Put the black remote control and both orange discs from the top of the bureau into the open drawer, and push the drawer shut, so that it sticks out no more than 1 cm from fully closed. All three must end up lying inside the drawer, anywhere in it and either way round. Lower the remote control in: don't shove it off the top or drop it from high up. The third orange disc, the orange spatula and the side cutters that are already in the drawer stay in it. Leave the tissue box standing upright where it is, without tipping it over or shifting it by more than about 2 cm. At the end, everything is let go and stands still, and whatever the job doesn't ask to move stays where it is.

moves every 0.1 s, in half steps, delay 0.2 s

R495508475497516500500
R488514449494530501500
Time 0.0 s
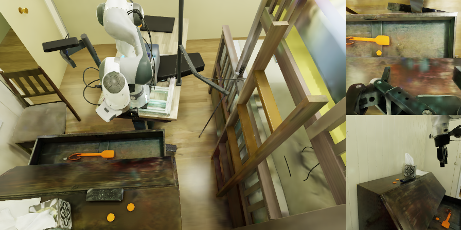C559 R440711371485597518599514507088e437646476

R480524414494544501500
R477526399492556501500
R477526391490560500500
R478526394490560500500
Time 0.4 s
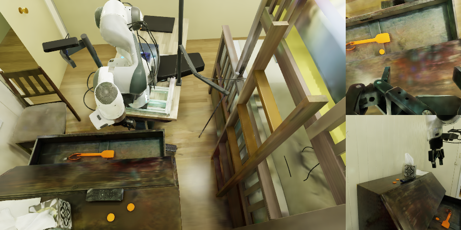C559 R436716356490598517595514474088e436647464

R476524393492560501500
R476526390492560501500
R476526390490560502500
R476526393490560502500
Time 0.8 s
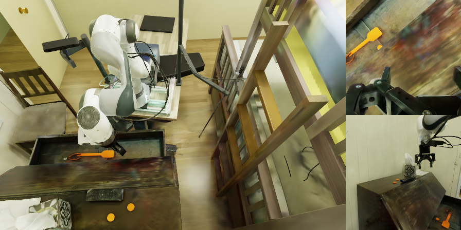C559 R431721336496599513577512438088e433650447

R476524393490562502500
R473526390489562501500
R475526395492558501500
R477524401492554501500
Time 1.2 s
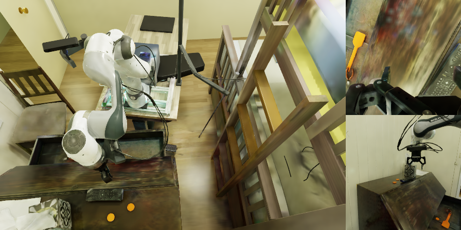C559 R426728314499600507540506409088e429658429

R483516422493542502500
R487510443494530501500
R495500475497516500500
R498498493
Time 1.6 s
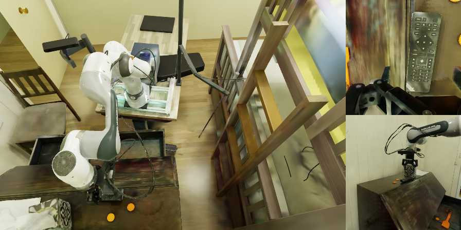C559 R422733295500600501505501400088e428668415

R500498503
R500498503
hold
hold
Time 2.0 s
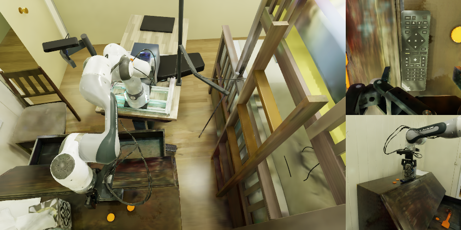C559 R421733293500600500501500400088e428670413

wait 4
R502520501
R505542504
R506562502
R506566502
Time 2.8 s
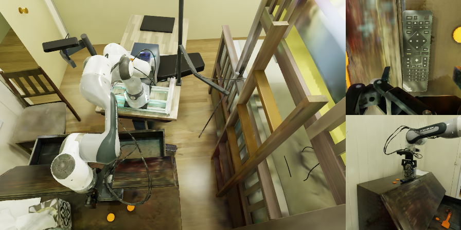C559 R422737294500600501501501400088e428670413

R503558503
R500552500
R500534500
R500522497
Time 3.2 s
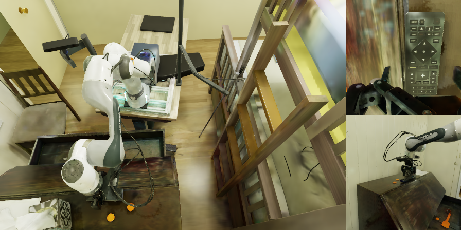C559 R422749294500600500501500400088e428669414

R500508497500500500460
R500502497500500500460
R500500497500500500460
R501500498500500500460
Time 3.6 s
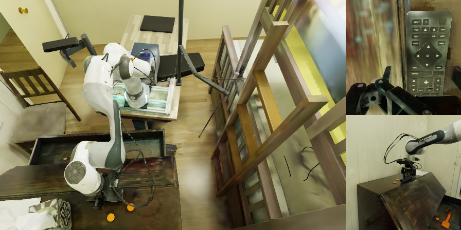C559 R422752295500600500500500400080e428669413

R501500498500500500460
R501500498500500500460
R501500498500500500460
R501500498500500500460
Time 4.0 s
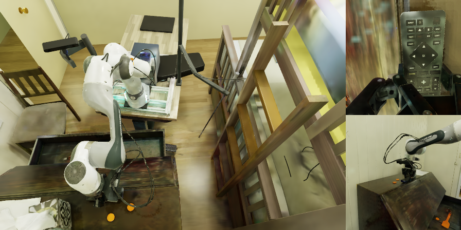C559 R422752294500600500500500400052e428669413

R498478499500500500460
R497456500
R498438512
R498436524
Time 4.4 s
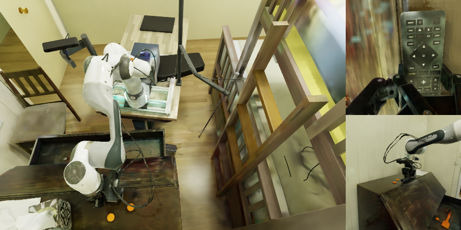C559 R422750294500600500500500400052e428669414

R498464519
R497490507
R498510499
R500504497
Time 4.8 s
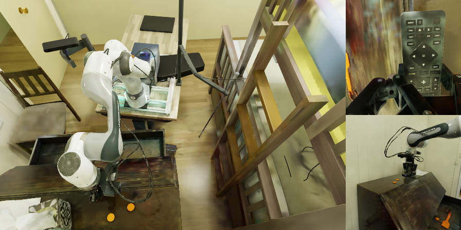C559 R422740297500600500500500400052e428666417

R499494502
R500496503
hold
hold
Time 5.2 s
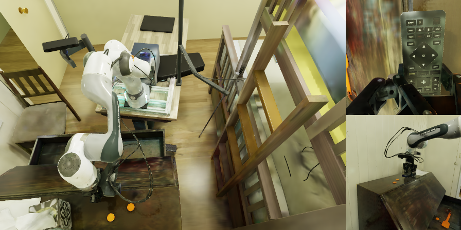C559 R422740297500600500500500400052e428666417

hold
hold
hold
R500500528
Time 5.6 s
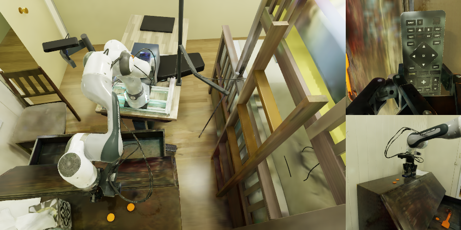C559 R422741297500600500500500400052e428665418

R499502558
R500516595500494500490
R500532611500488500490
R500564611500482500490
R499578602498476499490
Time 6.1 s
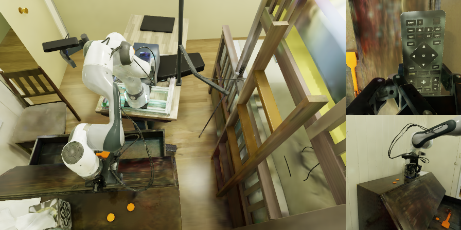C559 R422742311500600501504501400052e429658428

R500586595498474499490
R498584594497474500490
R500582595497474500490
R500582598497474500490
